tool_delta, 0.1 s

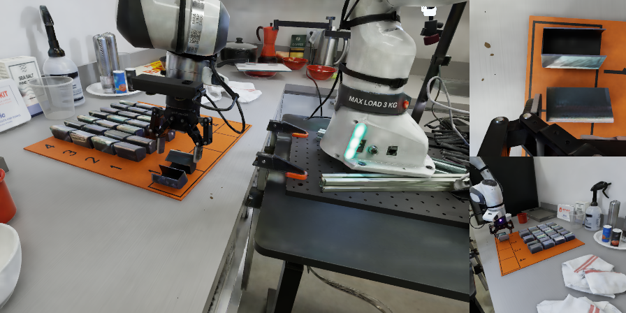R -113 313 530, -10 96 -26, -94 0 35, 88. Camera 350, 3 50 87, 100 -5 0

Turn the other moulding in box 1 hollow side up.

R495496501500473504501
